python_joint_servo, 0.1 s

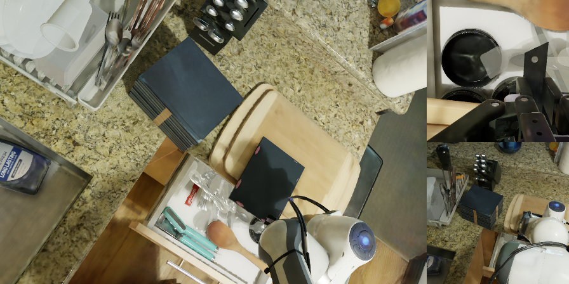R joints -23 5 -13 -139 4 146 -14, 403 -290 64, 3 0 -100, 44 90 1, 17. Camera 425 240 1000, 19 -35 -92, 3 -93 36
arm.servo_j([-0.399, 0.094, -0.223, -2.428, 0.070, 2.540, -0.241])
arm.gripper.move(0.017)

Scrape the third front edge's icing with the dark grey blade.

arm.servo_j([-0.390, 0.071, -0.228, -2.501, 0.049, 2.622, -0.150])
arm.gripper.move(0.000)
